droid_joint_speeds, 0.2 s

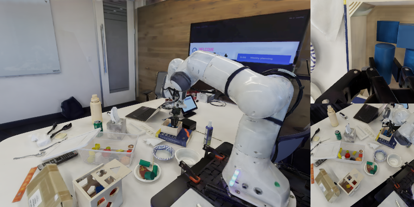R joints 0 74 -42 -76 58 108 100, 570 -278 76, -13 32 -94, 33 -88 -35, 29. Camera -98 560 650, 68 -65 -33, -68 -73 3

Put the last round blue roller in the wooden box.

[0.00, 0.00, 0.00, 0.00, 0.00, 0.00, 0.00, 1.00]
